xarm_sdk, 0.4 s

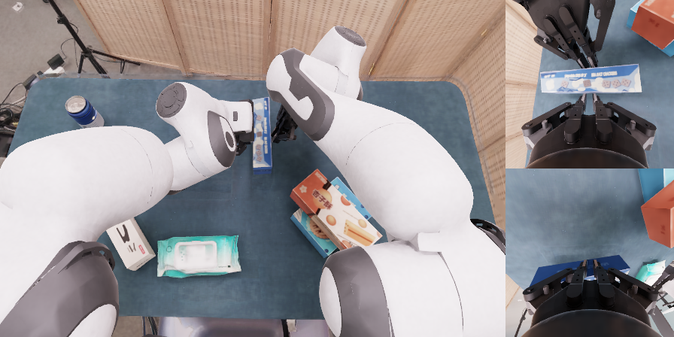R 656 -26 90, -23 34 -91, -97 -14 19, 14. L 641 57 87, 27 -36 -89, -96 -14 -23, 14. Camera 262 -13 864, 35 5 -94, 13 -99 0
right.set_servo_cartesian([655.5, -26.4, 89.6, 168.0, 21.3, -86.1])
right.set_gripper_position(140)
left.set_servo_cartesian([640.6, 56.6, 87.0, -165.5, -22.4, -87.1])
left.set_gripper_position(143)

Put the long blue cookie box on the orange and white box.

right.set_servo_cartesian([651.9, -14.8, 89.4, 167.3, 22.5, -86.5])
right.set_gripper_position(141)
left.set_servo_cartesian([636.2, 44.3, 91.8, -167.7, -22.5, -86.3])
left.set_gripper_position(145)
